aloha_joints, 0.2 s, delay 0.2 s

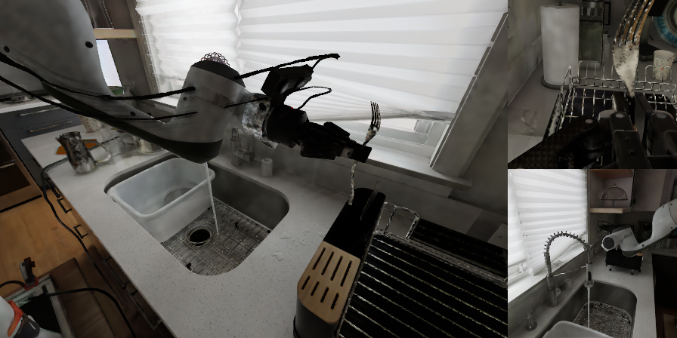R joints -23 4 2 -114 -96 118 -63, 559 -423 313, 11 -98 -15, -99 -12 3, 7. Camera 206 -496 479, 64 56 -52, 65 -76 -2
[-0.404, 0.075, 0.038, -1.991, -1.675, 2.053, -1.101, 0.08]

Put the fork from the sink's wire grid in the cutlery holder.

[-0.405, 0.098, 0.028, -1.956, -1.699, 1.986, -1.082, 0.00]
